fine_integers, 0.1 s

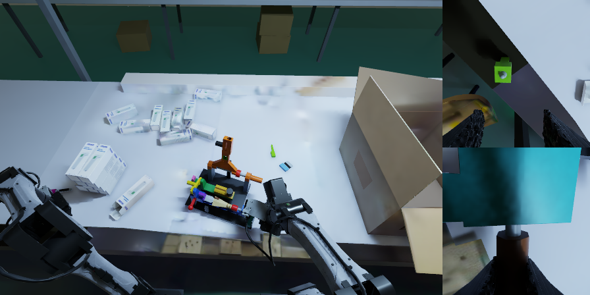R 256 -149 89, 29 11 -95, 92 -28 25, 20. L 216 548 125, 1 1 -100, 77 -63 1, 46. Camera -53 -8 872, 62 3 -78, 4 -100 -1
25608,-14852,8916,24001,18212,4605,1982,21609,54814,12469,28381,13462,202,4639

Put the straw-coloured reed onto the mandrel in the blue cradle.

26256,-14759,9206,23880,18016,4887,1528,21327,55401,11575,28507,13167,183,4728
